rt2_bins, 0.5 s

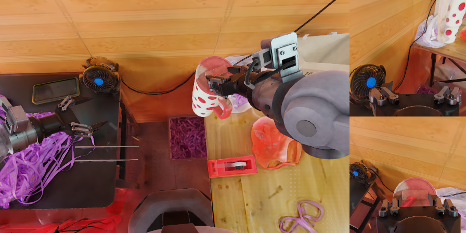R 436 -129 316, 63 21 -75, 31 -95 0, 56. L 431 207 154, 44 -69 -58, -86 -51 -4, 89. Camera 174 3 796, 32 -3 -95, -9 -100 1

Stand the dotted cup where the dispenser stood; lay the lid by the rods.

0 157 210 96 128 128 110 211 129 43 113 104 119 144 0
